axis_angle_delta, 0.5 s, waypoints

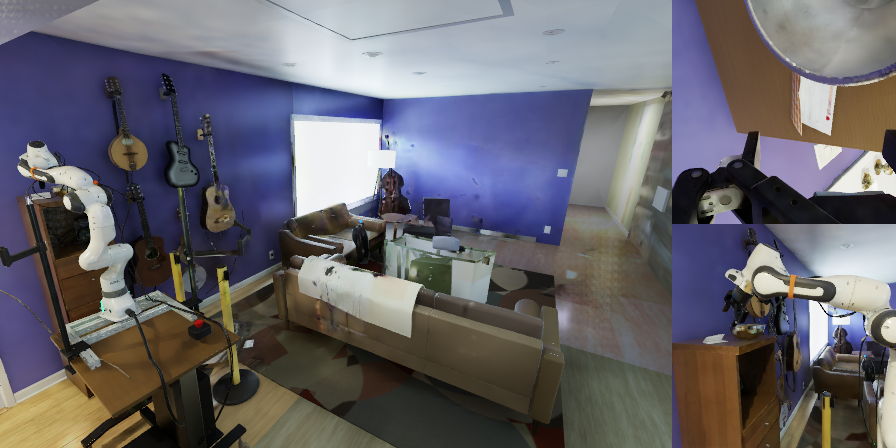R 649 65 711, 71 -8 -70, -68 20 -71, 87. Camera -2014 610 1016, 56 -78 -28, -81 -58 0

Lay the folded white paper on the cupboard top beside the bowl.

position: -0.3 -0.3 -0.2; rotation: -0.23 0.97 -0.10 1.0; gripper: 8.7
